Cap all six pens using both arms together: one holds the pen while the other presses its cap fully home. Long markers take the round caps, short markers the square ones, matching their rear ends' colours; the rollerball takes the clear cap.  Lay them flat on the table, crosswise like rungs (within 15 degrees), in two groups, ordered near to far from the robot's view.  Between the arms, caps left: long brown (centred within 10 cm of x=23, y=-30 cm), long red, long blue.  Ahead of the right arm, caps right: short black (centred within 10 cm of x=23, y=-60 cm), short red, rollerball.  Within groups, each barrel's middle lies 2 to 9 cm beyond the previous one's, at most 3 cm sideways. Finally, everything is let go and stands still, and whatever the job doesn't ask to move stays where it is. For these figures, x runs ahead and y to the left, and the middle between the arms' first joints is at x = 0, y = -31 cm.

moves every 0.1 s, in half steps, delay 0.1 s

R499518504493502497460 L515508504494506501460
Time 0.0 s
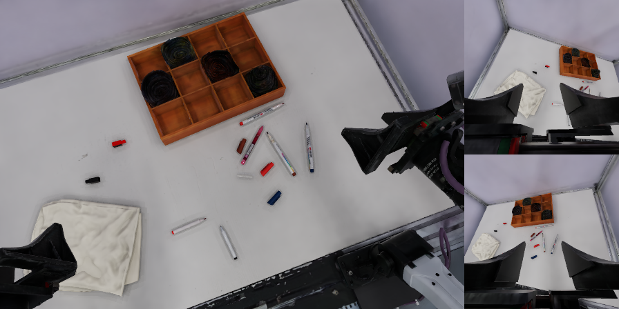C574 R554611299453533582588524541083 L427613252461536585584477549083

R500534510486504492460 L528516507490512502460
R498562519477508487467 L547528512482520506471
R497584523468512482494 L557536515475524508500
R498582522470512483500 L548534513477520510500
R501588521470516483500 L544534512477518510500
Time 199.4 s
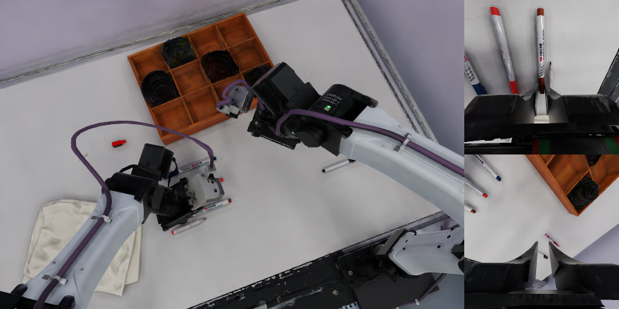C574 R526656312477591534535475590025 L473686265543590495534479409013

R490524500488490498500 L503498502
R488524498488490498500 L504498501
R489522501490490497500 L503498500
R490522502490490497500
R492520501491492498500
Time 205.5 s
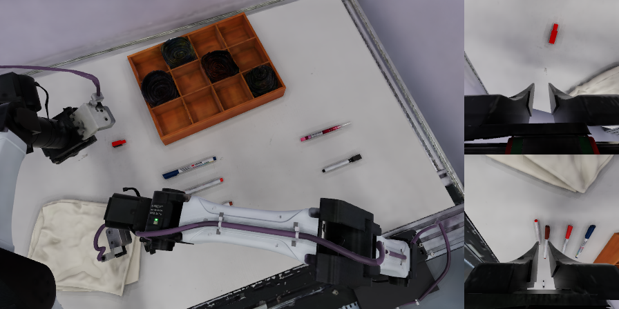C574 R470677261478597494465498593021 L407671305508596526550518415030

R512512482498490490500
R515514481498490490500
R514514483498490490500
R512512484496492492500
R509508489497494495500
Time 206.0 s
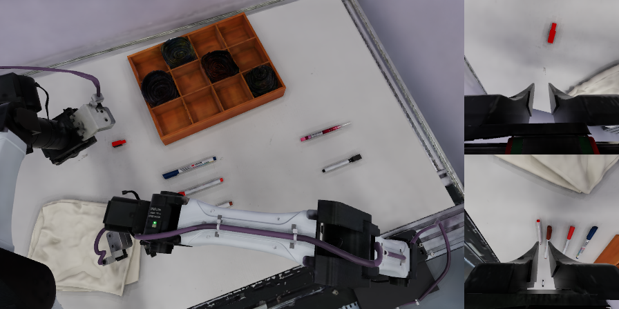C574 R471678260480598493462499593021 L407671305508597525550518415030

R507502495
hold
hold
hold
R494502501500498500500
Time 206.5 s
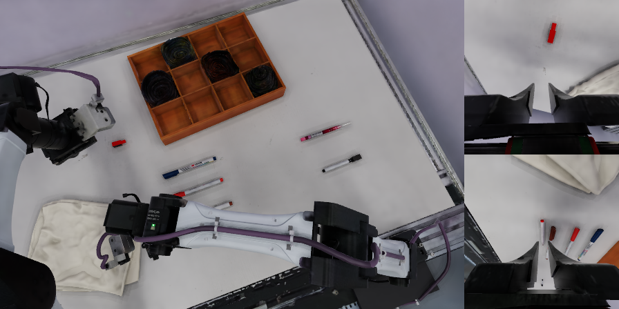C574 R472678259482598491460501592021 L407671305508597525550518415030

R488504498
R484514498500494500500
R483524496500494500500
R488532496
R491534495
R490524497
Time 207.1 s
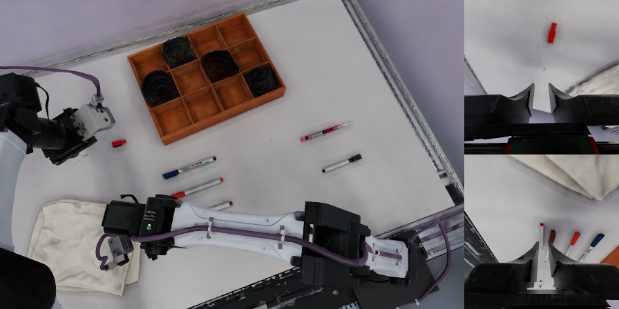C574 R471681258484598491458502591021 L407671305508597525550518415030

R488522498
R491526498
R494528498
R497532498
R497534498
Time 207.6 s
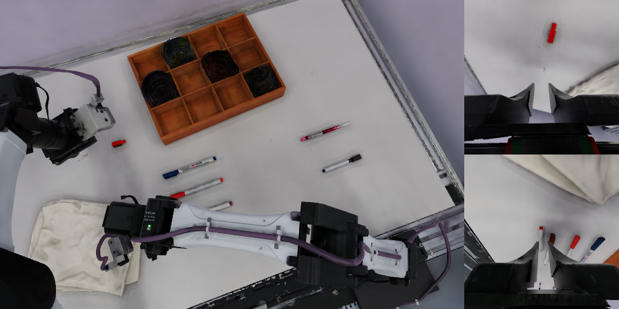C574 R469683258483598491457501590021 L407671305508597525550518415030

R498532499
R498530499
R498528499
R498524499
R500522497
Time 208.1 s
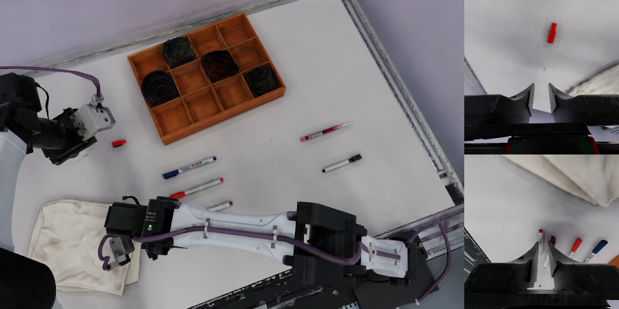C574 R469685258483598491457501590021 L407671305508597525550518415030

R500520497
R500520497
R500518497
R500518497
R500516497
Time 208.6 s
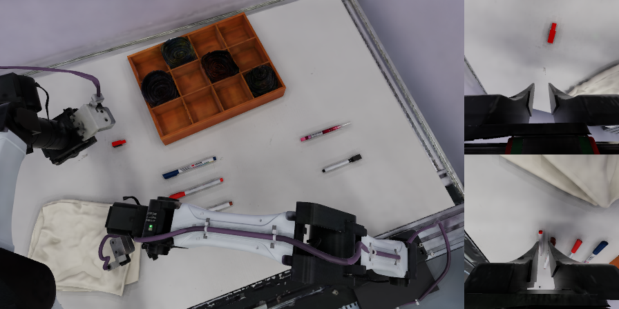C574 R469686258482598491457501590021 L407671305508597525550518415030

R500512497
R498504499
hold
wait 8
R500504500500500500480 L522498505500506500508
R500504500500500500480 L544498509500512500508
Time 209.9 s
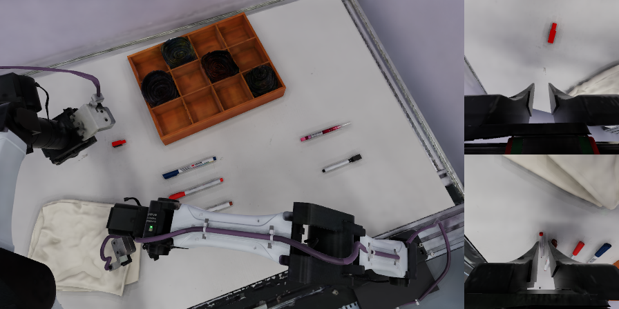C574 R469688258482598491457500590017 L407671305508597525550518415032

R502504497498500499488 L569508517500518500506
R505504497497500498493 L589516520500522500500
R505504497497500498493 L599526520500524500500
R505504497497500498493 L590538513498522499500
R505504497 L573544507498518499500
